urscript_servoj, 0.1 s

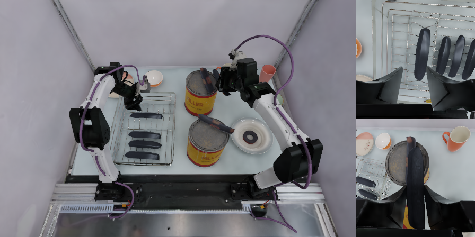R joints 16 85 81 -27 -4 12, 411 -165 278, 80 30 -52, 22 -95 -22, 37. L joints -2 112 102 -74 39 83, 385 216 167, 6 -63 -77, -100 -7 -3, 53. Camera -176 11 953, 52 2 -86, 0 -100 -2
servoj([0.2801, 1.4815, 1.4061, -0.4734, -0.0670, 0.2156]) # right
rq_move(146) # right
servoj([-0.0306, 1.9606, 1.7806, -1.2963, 0.6746, 1.4490]) # left
rq_move(99) # left

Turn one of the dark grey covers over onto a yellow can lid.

servoj([0.2487, 1.4784, 1.3746, -0.4430, -0.0633, 0.1826]) # right
rq_move(184) # right
servoj([-0.0566, 1.9876, 1.7825, -1.3653, 0.6402, 1.5056]) # left
rq_move(96) # left
